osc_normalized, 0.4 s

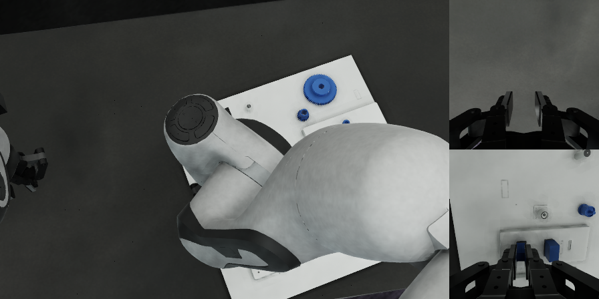R 402 -37 42, -4 -17 -98, 18 -97 16, 9. L 430 290 181, 0 0 -100, 18 -98 0, 26. Camera 157 26 1007, 31 -6 -95, -18 -98 0

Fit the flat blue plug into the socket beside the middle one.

[0.000, -0.018, -0.012, 0.131, -0.034, 0.008, 1.00, 0.000, 0.000, 0.000, 0.000, 0.000, 0.000, 0.38]
